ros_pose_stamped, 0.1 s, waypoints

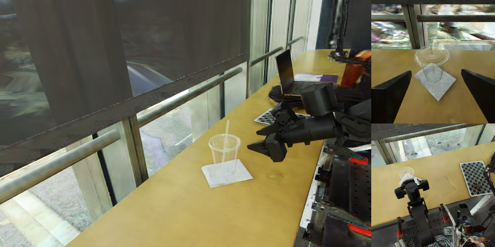R 538 37 150, 92 6 -38, 7 -100 1, 85. Camera 353 596 473, 56 -72 -41, -81 -58 -9
pose: {position: {x: 0.5377, y: 0.0371, z: 0.1499}, orientation: {x: -0.831, y: -0.031, z: -0.555, w: 0.015}}
gripper: {position: 0.0850}

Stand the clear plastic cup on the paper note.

pose: {position: {x: 0.5355, y: 0.0377, z: 0.1536}, orientation: {x: -0.833, y: -0.031, z: -0.552, w: 0.015}}
gripper: {position: 0.0860}
